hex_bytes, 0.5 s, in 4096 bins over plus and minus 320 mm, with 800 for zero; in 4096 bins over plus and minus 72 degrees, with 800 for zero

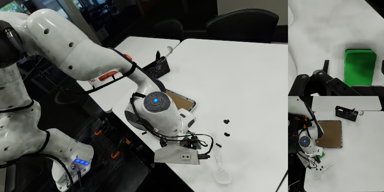R -87 605 264, -1 100 2, -98 -1 19, 88. Camera 642, -29 64 71, 91 41 0

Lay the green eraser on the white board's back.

78D8288947FE7FB7F3756
